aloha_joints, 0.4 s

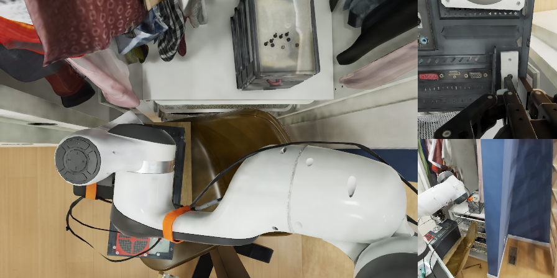R joints -6 72 59 -115 -93 125 91, 323 459 -67, 8 3 -100, -28 96 1, 13. Camera 372 317 731, 5 -7 -100, 37 -93 8
[-0.106, 1.261, 1.029, -2.007, -1.618, 2.186, 1.590, 0.15]

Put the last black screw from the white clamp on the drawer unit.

[-0.105, 1.270, 1.033, -2.000, -1.618, 2.169, 1.581, 0.14]
